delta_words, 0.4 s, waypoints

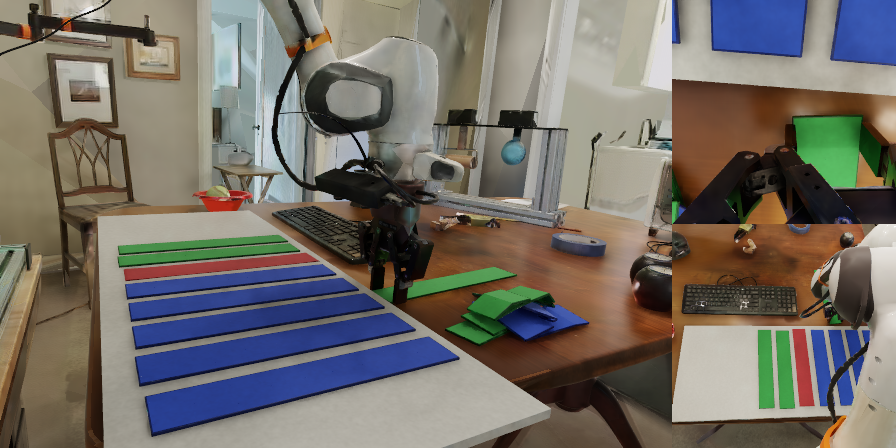R 91 239 636, 0 100 0, -55 0 84, 50. Camera 249, 1 22 98, 100 -5 0

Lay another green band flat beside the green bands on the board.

R up 25 away 3 tipleft 1 close 14
